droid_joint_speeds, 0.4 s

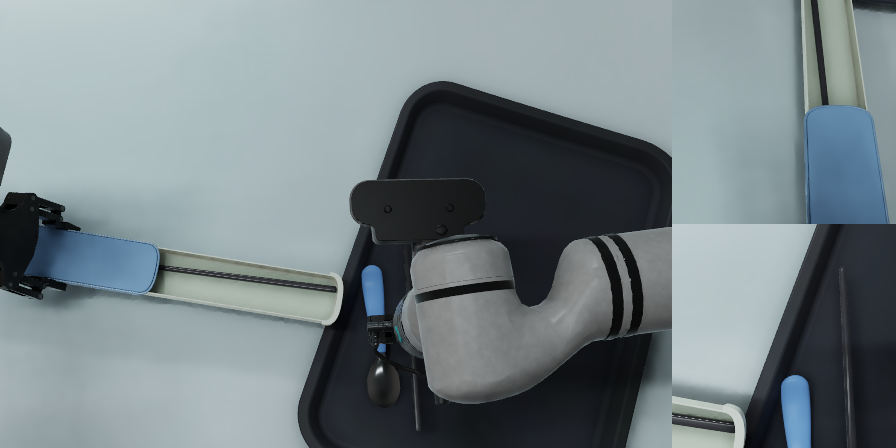R joints 66 103 -140 -100 -121 -91 275, 245 -54 44, 8 0 -100, -6 -100 0, 5. L joints -49 -70 139 42 62 79 -69, 348 276 64, -10 -40 -91, -97 26 -1, 50. Camera 155 27 826, 25 -3 -97, -10 -99 0

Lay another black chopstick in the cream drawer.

[0.19, -0.18, 0.20, -0.11, 0.32, -0.13, -0.40, 1.00, -0.13, -0.10, 0.02, -0.02, 0.02, -0.02, -0.16, 0.88]
